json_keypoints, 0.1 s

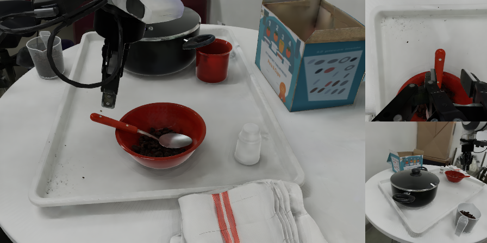R 533 -190 125, -25 2 -97, 3 100 1, 40. Camera 621 -675 442, 6 78 -62, 100 -7 0
{"arm": {"points": [563.1, -192.5, 240.8, 532.5, -220.0, 124.1, 534.0, -160.2, 125.0]}}

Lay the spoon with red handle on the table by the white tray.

{"arm": {"points": [563.2, -195.8, 237.2, 530.3, -225.1, 121.6, 531.7, -165.2, 121.6]}}
